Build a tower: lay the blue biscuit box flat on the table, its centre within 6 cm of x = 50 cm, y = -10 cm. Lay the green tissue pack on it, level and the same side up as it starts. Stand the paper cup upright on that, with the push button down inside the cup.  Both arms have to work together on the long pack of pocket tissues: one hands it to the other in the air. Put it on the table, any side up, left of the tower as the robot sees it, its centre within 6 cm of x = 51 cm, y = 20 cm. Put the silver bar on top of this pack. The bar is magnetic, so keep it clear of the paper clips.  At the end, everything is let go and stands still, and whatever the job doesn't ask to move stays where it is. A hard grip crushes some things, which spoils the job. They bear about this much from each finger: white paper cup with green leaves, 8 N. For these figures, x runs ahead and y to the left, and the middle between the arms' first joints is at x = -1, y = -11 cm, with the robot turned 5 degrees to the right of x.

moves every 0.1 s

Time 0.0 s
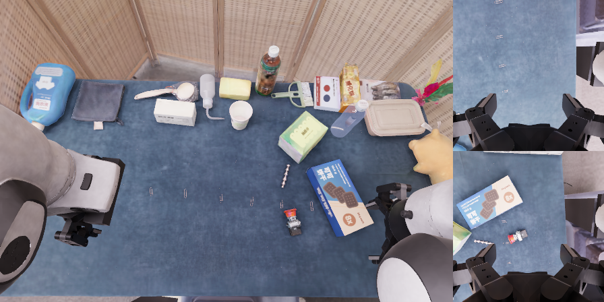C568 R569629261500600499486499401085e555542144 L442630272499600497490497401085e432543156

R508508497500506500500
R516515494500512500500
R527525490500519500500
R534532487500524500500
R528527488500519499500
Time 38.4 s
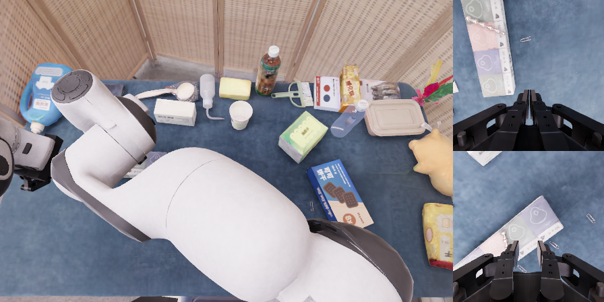C568 R440674314500600501575501433026e521570235 L397664298501600499483499401002e428536206

R546494469498515500500 L540502503504504499500
R548493470498515500500 L541502504504504499500
R549493469499516501500 L542502505505504499500
R552494468499517501500 L546502506505504498500
R546495471499515501500 L539503505505503499499
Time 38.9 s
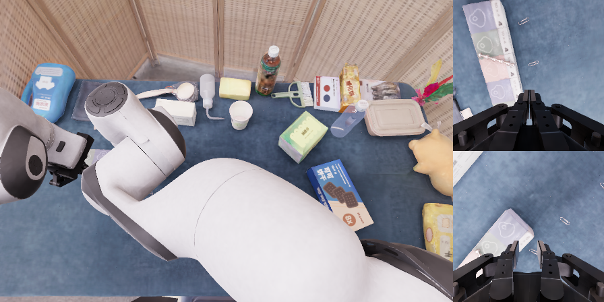C568 R455674308501600501563501422026e529560229 L413664301502600499474500403001e431536205

R547494470498515500474 L540503505504504499499
R548494470499516501474 L541503506504504499499
R550494469499518501478 L545503507505505498499
R543494472499515501488 L538503506505503499499
R545494472499516501500 L538504506504504499499
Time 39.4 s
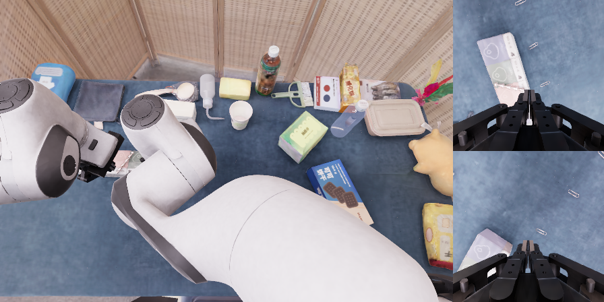C568 R470674302501600500549500413001e535552222 L428664304503600500466502406001e433536206

R546494472499516501500 L540505506504504499499
R550495471499518501500 L544506508504505498499
R543495474500515501499 L537507508504504498499
R543495474500516501499 L538508509504504498499
R544495474500517501499 L540508510503504499499
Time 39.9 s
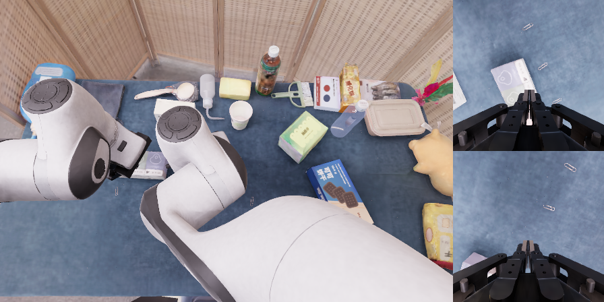C568 R483674297501600500536500407001e540547217 L442664305505600502459504409001e435536206

R548495473500518501499 L544508512503505499499
R542495476500516501499 L538507512503504499499
R543495476500516501499 L539507514503504498499
R544495475500517502499 L541508515503504498499
R548495475500519502499 L545508515503505498499
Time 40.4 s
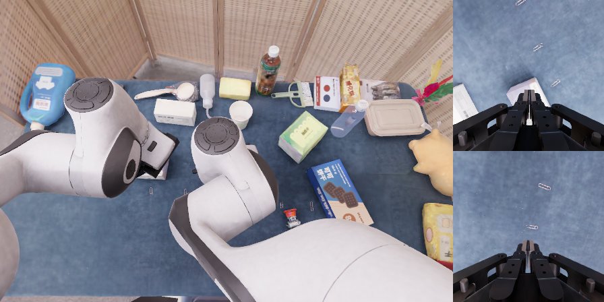C568 R499674292501600500518500402001e545542209 L458665307506600502450505414001e438537209

R541495477500516502499 L538508514503504498499
R542495478500517501499 L540508514503504498499
R543496477500518501499 L542508514503505497499
R547496477500519502499 L546508515503506497499
R540496479500516502499 L539508514503505498499
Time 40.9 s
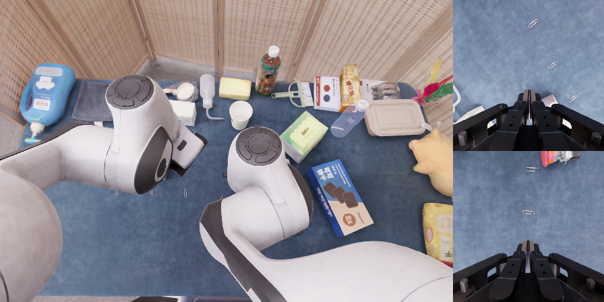C568 R514674288501600500500500400001e550539203 L474666309507600503442507419001e441538214

R541496479500517502499 L541509514503505498499
R541496479501518502499 L542509514503505498499
R545497479501519502499 L547509514503506497499
R538497481501517501499 L540509513503504498499
R539497481500517501499 L541509513503505498499
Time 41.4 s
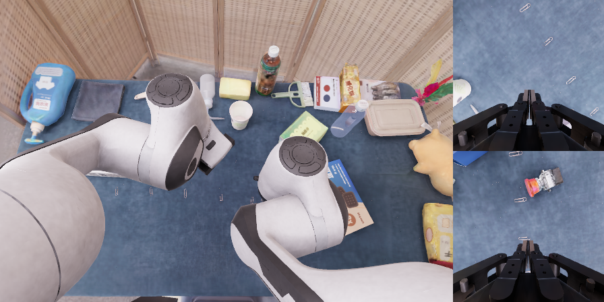C568 R529675285500600500482500402001e554537198 L489667311509600503434509425001e445540219

R539497481500518502499 L542509514503505498499
R543497481501519502499 L546509515503507497499
R536497483501517502499 L539509514503505498499
R537497482501517502499 L540510514503506498499
R538497482501518502499 L542510514503507498499
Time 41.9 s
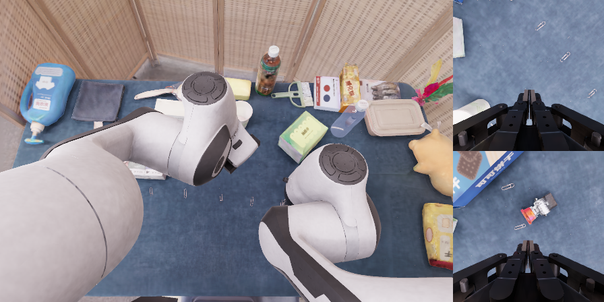C568 R544675282500600501465500406001e557536194 L504668313512599503428511431001e449543224

R542498482501519502499 L546510515503508498499
R535498483501516502499 L539509514503507499499
R536498483501517502499 L540510514503508499499
R536498483501518502499 L542510514503508499499
R540498482501519502499 L546510514503509498499
